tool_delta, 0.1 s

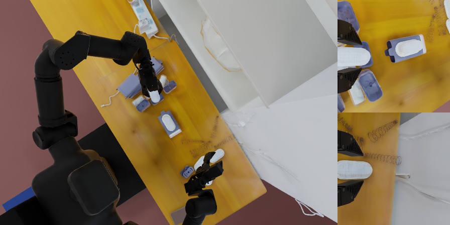R 260 1217 -190, 51 77 38, 61 -1 -79, 51. L -68 1183 150, 15 89 -43, -96 3 -28, 47. Camera 1287, 1 100 4, 100 -1 0

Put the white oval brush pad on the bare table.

R504507502498501505499 L504499500500501501499
